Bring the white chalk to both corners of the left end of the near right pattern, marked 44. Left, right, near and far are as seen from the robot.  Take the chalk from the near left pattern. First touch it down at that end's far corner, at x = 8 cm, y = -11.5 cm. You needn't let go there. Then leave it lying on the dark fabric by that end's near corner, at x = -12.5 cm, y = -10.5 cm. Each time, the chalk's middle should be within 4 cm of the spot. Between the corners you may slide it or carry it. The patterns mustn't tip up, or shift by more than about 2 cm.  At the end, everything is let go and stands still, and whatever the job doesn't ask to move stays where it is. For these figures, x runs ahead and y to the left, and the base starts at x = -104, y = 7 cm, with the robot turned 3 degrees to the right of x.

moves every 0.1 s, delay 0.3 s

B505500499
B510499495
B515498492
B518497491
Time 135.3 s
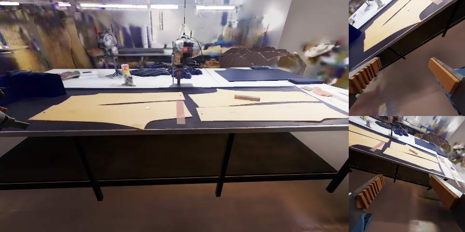C528 R620527313501544590595471513068 L398546334502570572586536463069 E500528

B519496490
B519496489
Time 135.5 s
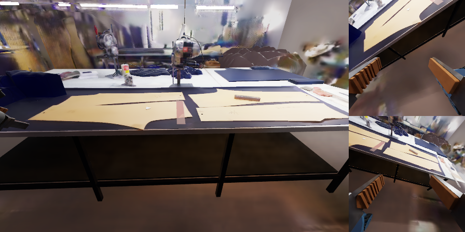C528 R620527313501544590595471513068 L398546334502570572586536463068 E500528

B519496489
B519496489
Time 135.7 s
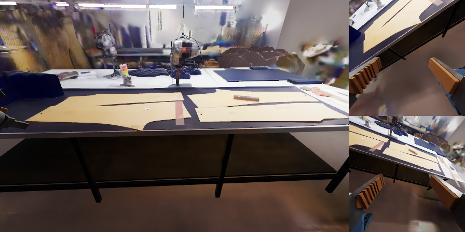C528 R620527313501544590595471513068 L398546334502570572586536463068 E500528

B518496489
B518496490
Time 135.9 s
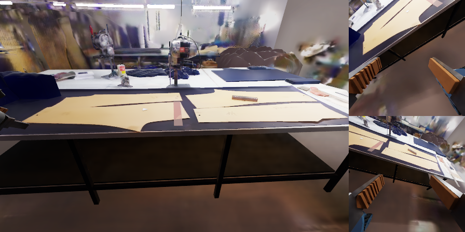C528 R620527313501544590595471513068 L398546334502570572586536463068 E500528

B518497490
B519497490
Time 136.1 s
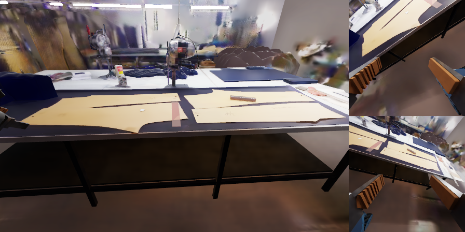C528 R620527313501544590595471513068 L398546334502570572586536463068 E500528

B519497489
B519496489
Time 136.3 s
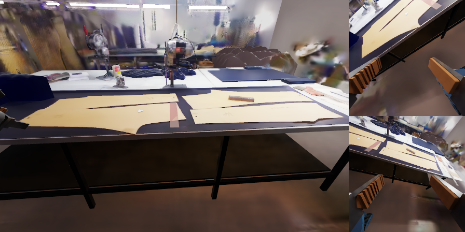C528 R620527313501544590595471513068 L398546334502570572586536463068 E500528

B519496489
B519496490
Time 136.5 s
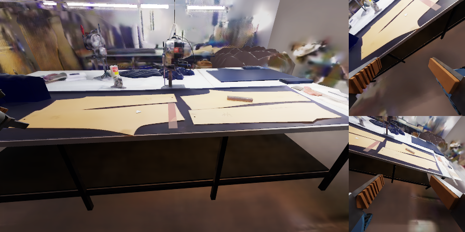C528 R620527313501544590595471513068 L398546334502570572586536463068 E500528

B519496490
B519496490
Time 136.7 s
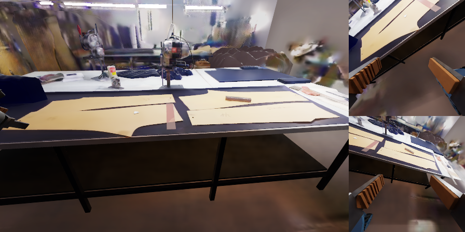C528 R620527313501544590595471513068 L398546334502570572586536463068 E500528

B519496489
B518496489
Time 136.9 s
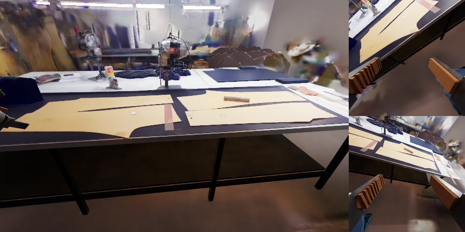C528 R620527313501544590595471513068 L398546334502570572586536463068 E500528

B518496489
B518496489
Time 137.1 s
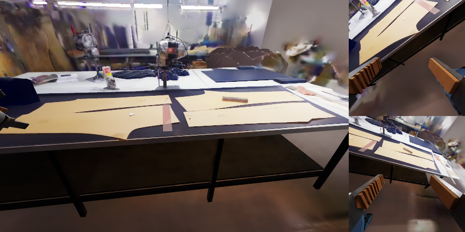C528 R620527313501544590595471513068 L398546334502570572586536463068 E500528

B519496490
B519497490
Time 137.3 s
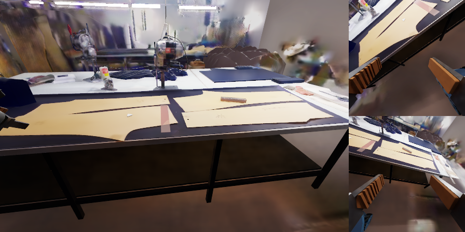C528 R620527313501544590595471513068 L398546334502570572586536463068 E500528

B519497490
B519497489
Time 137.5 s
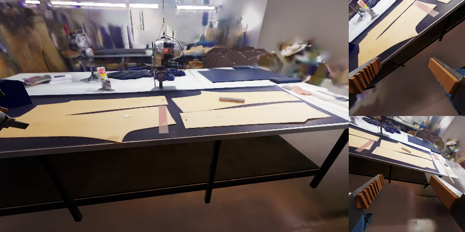C528 R620527313501544590595471513068 L398546334502570572586536463068 E500528

B519496489
B519496489
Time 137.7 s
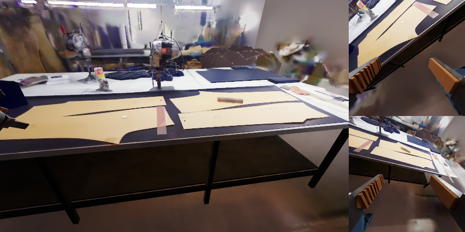C528 R620527313501544590595471513068 L398546334502570572586536463068 E500528

B519496489
B519496490
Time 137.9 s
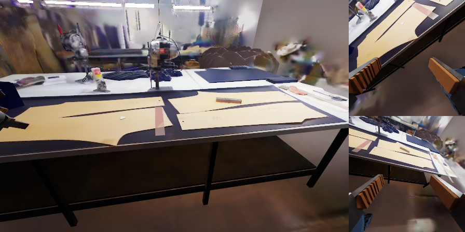C528 R620527313501544590595471513068 L398546334502570572586536463068 E500528

B519496490
B519496490
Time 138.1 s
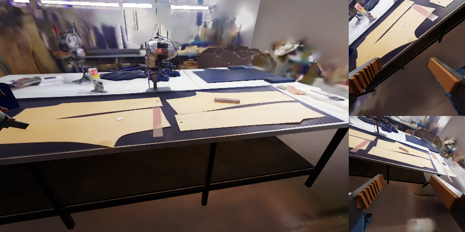C528 R620527313501544590595471513068 L398546334502570572586536463068 E500528

B518496489
B518496489
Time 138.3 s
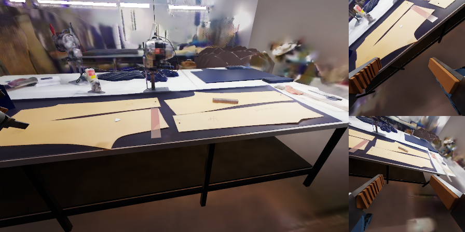C528 R620527313501544590595471513068 L398546334502570572586536463068 E500528

B518497489
B519497489
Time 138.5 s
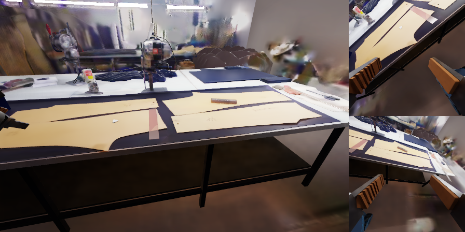C528 R620527313501544590595471513068 L398546334502570572586536463068 E500528

B519497490
B519496490
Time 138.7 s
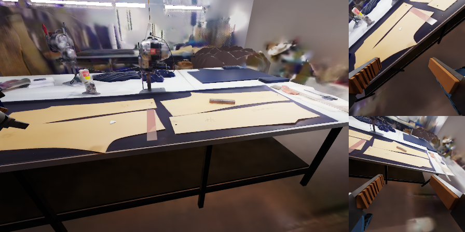C528 R620527313501544590595471513068 L398546334502570572586536463068 E500528

B519496490
B519496489
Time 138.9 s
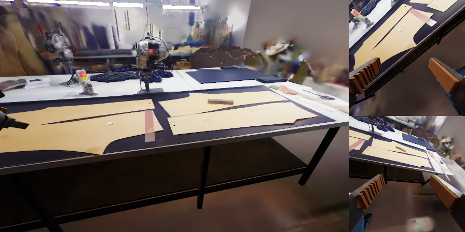C528 R620527313501544590595471513068 L398546334502570572586536463068 E500528

B519496489
B519496489
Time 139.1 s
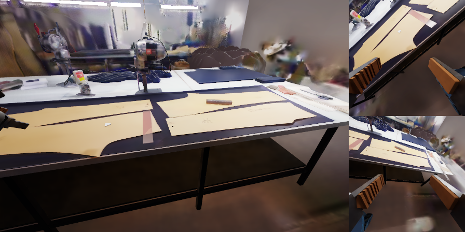C528 R620527313501544590595471513068 L398546334502570572586536463068 E500528

B519496489
B519497490
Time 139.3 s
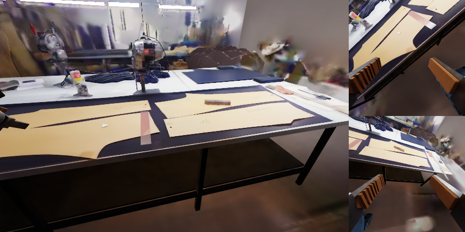C528 R620527313501544590595471513068 L398546334502570572586536463068 E500528

B519497490
B519497490
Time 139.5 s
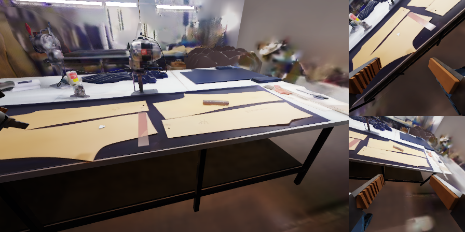C528 R620527313501544590595471513068 L398546334502570572586536463068 E500528

B519496489
B519496489
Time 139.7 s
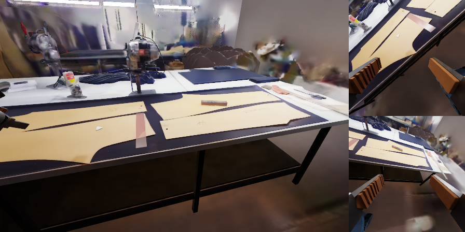C528 R620527313501544590595471513068 L398546334502570572586536463068 E500528

B519496489
B519496489
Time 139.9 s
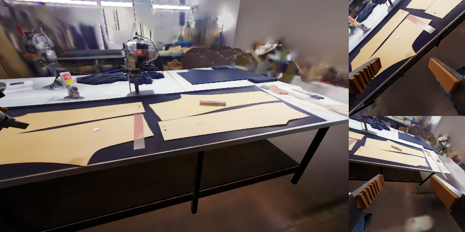C528 R620527313501544590595471513068 L398546334502570572586536463068 E500528

B519497490
B519497490
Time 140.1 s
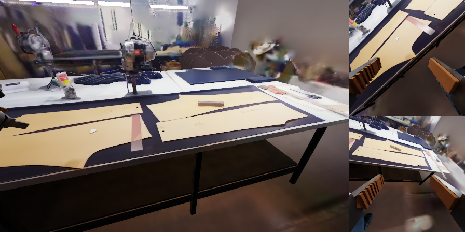C528 R620527313501544590595471513068 L398546334502570572586536463068 E500528

B518497490
B518496489
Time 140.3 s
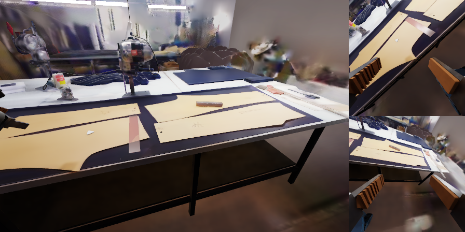C528 R620527313501544590595471513068 L398546334502570572586536463068 E500528

B518496489
B519496489
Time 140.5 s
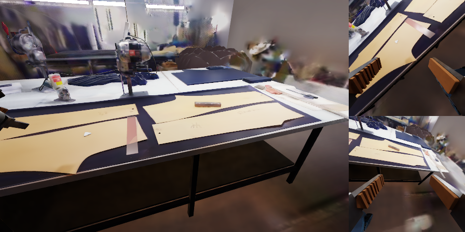C528 R620527313501544590595471513068 L398546334502570572586536463068 E500528

B519496490
B519497490
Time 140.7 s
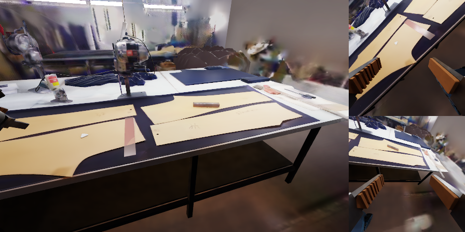C528 R620527313501544590595471513068 L398546334502570572586536463068 E500528

B519497490
B519497489
